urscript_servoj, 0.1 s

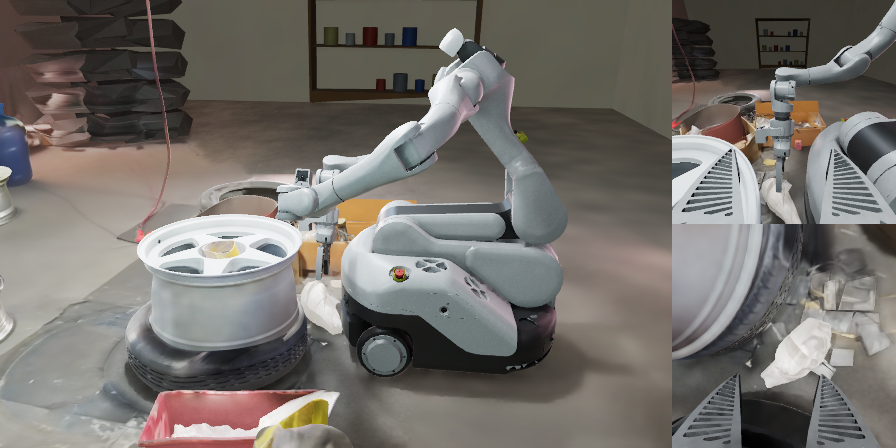R joints -30 -18 -22 -71 96 -70 -57, 433 -103 189, 2 24 -97, -8 -97 -24, 99. L joints -2 77 84 -91 -59 -23 -64, 421 116 513, 0 -94 -34, -100 0 0, 118. Camera 109 1775 1073, 14 -93 -34, -99 -15 0
servoj([-0.5306, -0.3161, -0.3880, -1.2341, 1.6679, -1.2269, -0.9887]) # right
rq_move(44) # right
servoj([-0.0396, 1.3403, 1.4698, -1.5937, -1.0261, -0.4069, -1.1091]) # left
rq_move(4) # left

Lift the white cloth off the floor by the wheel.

servoj([-0.5576, -0.3162, -0.4227, -1.2313, 1.8193, -1.0574, -1.1057]) # right
rq_move(41) # right
rq_move(1) # left
